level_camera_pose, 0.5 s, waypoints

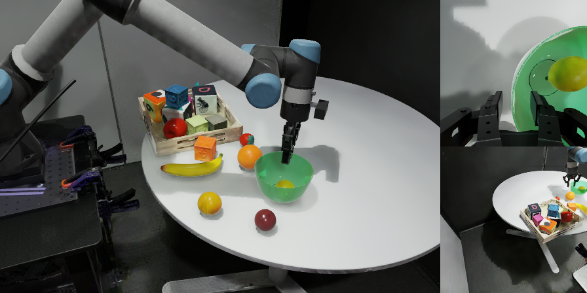R 185 622 829, -8 98 -20, -34 -22 -91, 32. Camera 699, 0 58 81, 100 0 0
R546655457492598480466478409032

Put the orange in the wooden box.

R522646470500600500465500406073
